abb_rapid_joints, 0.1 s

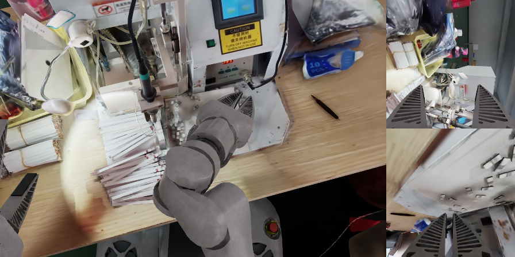R joints -74 14 -22 -98 -148 43 72, 625 -115 24, 68 -36 -64, 47 88 1, 13. L joints 127 -9 -8 -168 -96 10 56, 439 246 241, 94 -1 -34, 34 1 94, 119. Camera 285 -12 798, 33 0 -94, 1 -100 0
T_ROB_R: MoveAbsJ [-73.9,13.7,-22.4,-97.8,-147.8,42.6,72.4], vmax, fine, tool0;
T_ROB_R: g_MoveTo 13.0;
T_ROB_L: MoveAbsJ [126.8,-9.3,-8.0,-167.9,-96.4,10.4,55.7], vmax, fine, tool0;
T_ROB_L: g_MoveTo 118.8;

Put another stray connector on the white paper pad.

T_ROB_R: MoveAbsJ [-73.9,13.5,-22.3,-96.9,-147.9,41.8,71.7], vmax, fine, tool0;
T_ROB_R: g_MoveTo 14.9;
